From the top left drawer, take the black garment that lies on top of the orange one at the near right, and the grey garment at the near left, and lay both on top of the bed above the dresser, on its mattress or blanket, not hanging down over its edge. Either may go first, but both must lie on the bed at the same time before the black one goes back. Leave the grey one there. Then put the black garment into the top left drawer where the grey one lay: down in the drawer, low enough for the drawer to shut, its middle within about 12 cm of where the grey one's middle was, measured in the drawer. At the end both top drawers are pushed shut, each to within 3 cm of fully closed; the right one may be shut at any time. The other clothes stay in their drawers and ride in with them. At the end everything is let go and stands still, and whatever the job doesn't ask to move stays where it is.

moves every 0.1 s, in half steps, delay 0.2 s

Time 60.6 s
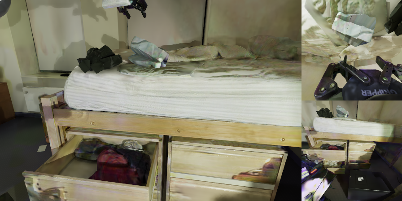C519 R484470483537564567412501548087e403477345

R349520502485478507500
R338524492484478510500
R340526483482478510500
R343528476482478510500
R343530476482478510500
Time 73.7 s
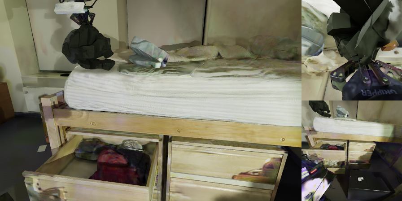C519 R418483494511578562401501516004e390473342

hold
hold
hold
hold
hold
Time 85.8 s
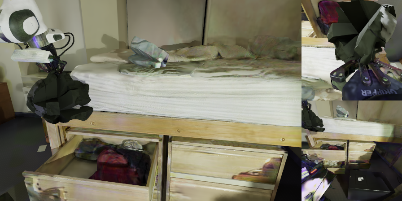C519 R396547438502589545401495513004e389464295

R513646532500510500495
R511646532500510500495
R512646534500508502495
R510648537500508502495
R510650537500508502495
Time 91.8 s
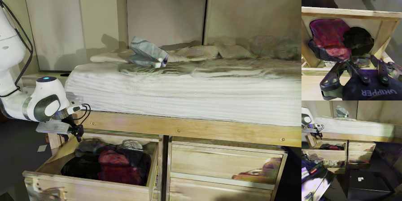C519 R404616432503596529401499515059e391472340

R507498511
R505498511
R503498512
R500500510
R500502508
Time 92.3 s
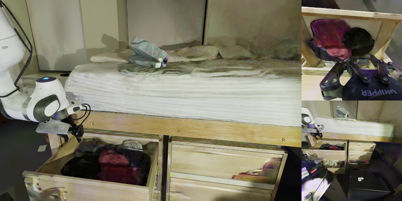C519 R404615433504596529401500513059e390472340

R501504504
R500504502
R500506502
R500504500
hold
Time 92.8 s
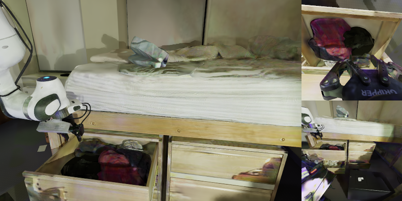C519 R404615433504596529401500513059e390472340

hold
hold
hold
hold
R511512457496506501484
R521526411494510501484
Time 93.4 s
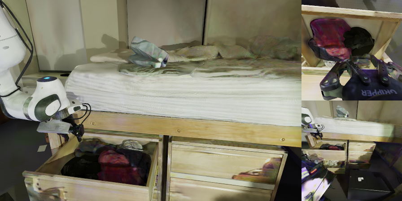C519 R404616433504596529401500513059e391473340

R528538371490516502471
R532540345491518504480
R535534336493520504467
R534528334495520503473
R534538351496518501471
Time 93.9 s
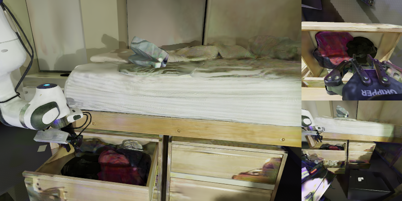C519 R409624415504598521402500520028e393472339

R531552366496518501480
R529572401498516498489
R525590431500512500500
R521608458502510500500
R519620473502510500500
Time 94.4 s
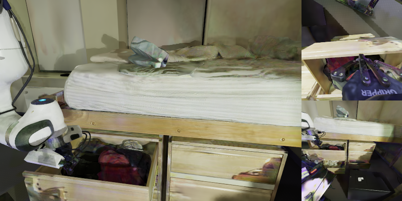C519 R415635393505599516404500529000e400475341

R516602498504506499500
R516582523506504499500
R516550542508502498500
R517524549510500498500
R517508549512500497500
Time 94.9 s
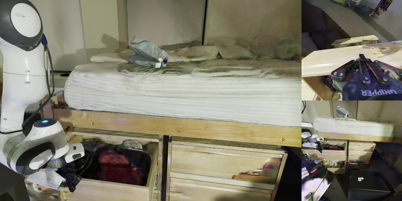C519 R417652392505599516405500533000e408488356

R517498549511498495500
R517496558513498495500
R516496568513496495500
R518496588517496494500
R520496604521496493500
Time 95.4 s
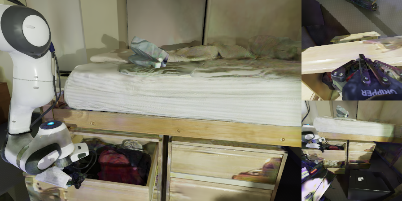C519 R419653400506598519405500532000e410492360

R523494628525496492500
R527494646529496491500
R527494656531496491500
R529494664531496491500
R529494664531496491500
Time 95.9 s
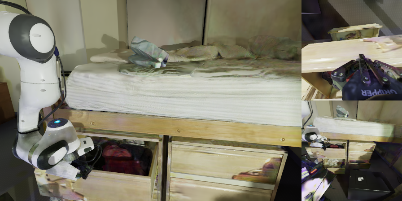C519 R422653417509595529404500529000e410496363

R527496664531496491500
R526496660531498491500
R526498658531498491500
R525500654531498491500
R525502654530498489500
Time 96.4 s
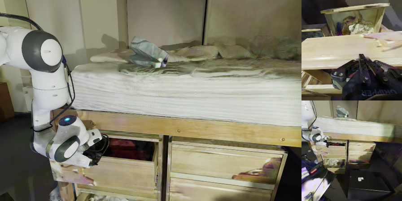C519 R427652444512589543404499528000e411505369

R525504648528498489500
R525504644529498491500
R523504630525498492500
R522502616523498493500
R519504594519500494500
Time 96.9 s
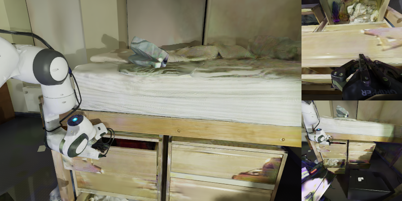C519 R431652468514582555403499526000e411516375

R514504579517500494500
R511504565515500495500
R509502557513500495500
R509500541510500498500
R508500527508500498500
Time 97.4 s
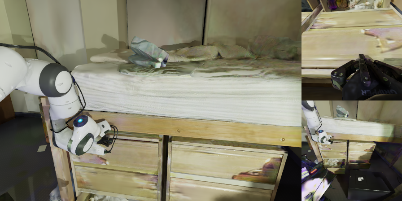C519 R433652482516577562403500525000e411525378

R505500513
R504500507
R503498503
R502498502
R502496502
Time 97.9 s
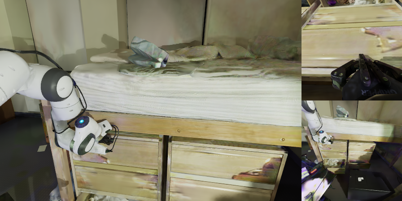C519 R434653485516575564403500525000e410529379

hold
hold
hold
hold
R497496470496500501500
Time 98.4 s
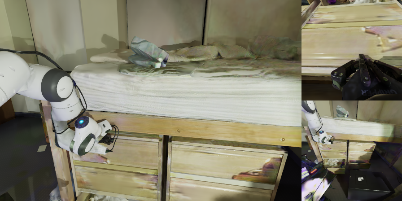C519 R434652485517575565403500525000e411529379

R491490441490502502500
R485486415487502505500
R480474394483502506500
R478460384481502506500
R475452381479502507500
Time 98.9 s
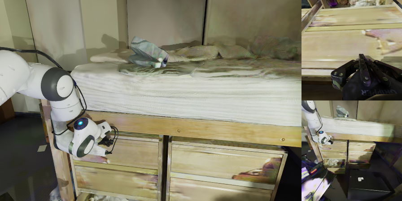C519 R433653478517577562403501525000e411524377

R473430373479504507524
R471410365479504507524
R474386366479506509540
R480406392483506508540
R480396396483506508536
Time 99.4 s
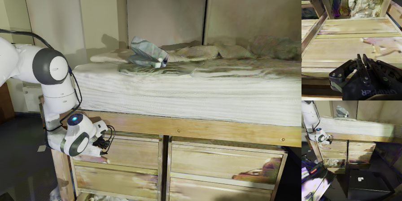C519 R431642462515581556403501525024e410508371

R478388396481506508540
R478376392481506508540
R479400408483506508540
R481432426487506507533
R483466442489506507524
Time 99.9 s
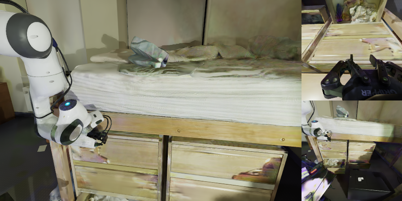C519 R430626452515584552403501525062e407493361

R484490456491506506515
R486498466491506506507
R487498472493506506500
R491492479495504505500
R493490487
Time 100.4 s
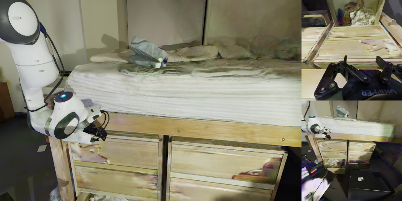C519 R428623447514586549404500527086e405485355

R498492492
R502496498
hold
hold
R501504504
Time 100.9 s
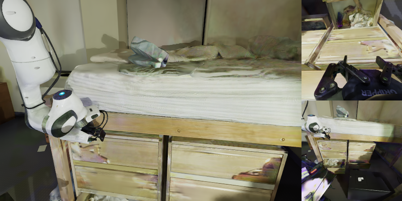C519 R428621445513587548404499528086e404483353

R501504504
R501504504
R501504504
R501504504
R501504504
R501504504
R501504504
R501504504
R501502504
R501500506
R501498506
R503498505
R501500504
hold
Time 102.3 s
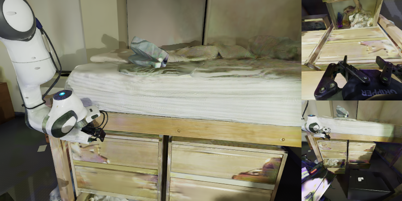C519 R428622445513587548404499528086e404483353

hold
hold
hold
hold
hold
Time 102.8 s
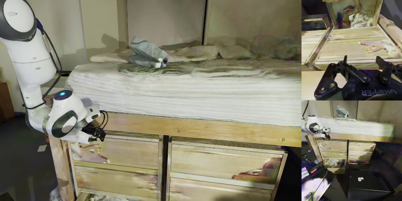C519 R428622445513587548404499528086e404484353

hold
hold
hold
hold
hold
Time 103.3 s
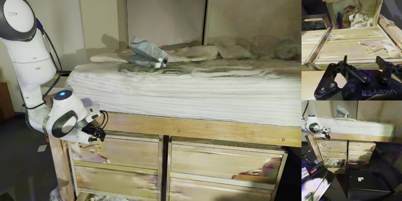C519 R428622445513587548404499528086e405484353

hold
hold
hold
hold
hold
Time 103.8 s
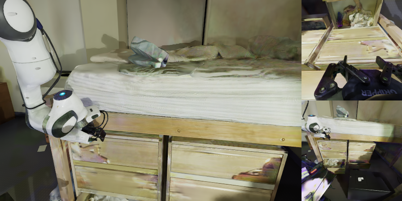C519 R428622445513587548404499528086e405484353

done
